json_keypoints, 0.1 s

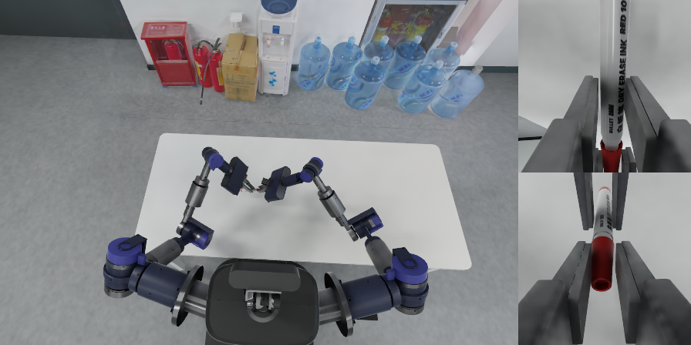R 467 30 143, 13 60 -79, 97 -24 -2, 13. L 478 80 113, -15 -57 -81, 97 -26 0, 14. Camera -95 7 1405, 46 3 -89, 5 -100 0
{"right": {"points": [451.6, -41.4, 237.3, 451.1, 34.4, 142.8, 483.5, 26.6, 142.2]}, "left": {"points": [495.5, 148.4, 209.5, 494.4, 75.1, 112.9, 461.2, 83.9, 112.8]}}

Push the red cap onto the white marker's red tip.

{"right": {"points": [452.0, -37.4, 235.1, 458.5, 36.7, 140.3, 478.0, 31.9, 140.0]}, "left": {"points": [494.7, 146.7, 209.9, 486.4, 75.2, 113.5, 467.1, 80.4, 113.3]}}
